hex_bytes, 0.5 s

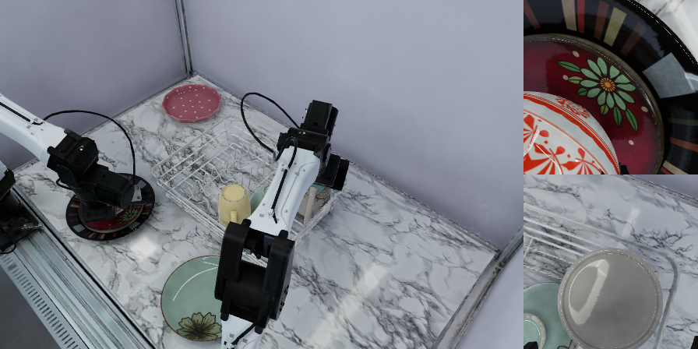R 123 679 636, 20 82 53, 94 0 -35, 93. L -375 801 616, -4 96 27, 21 27 -94, 6. Camera 865, 0 73 68, 100 0 0

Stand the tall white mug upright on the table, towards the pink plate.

7F980E8107FD7F07F50007F980A80580C7F17F78D5
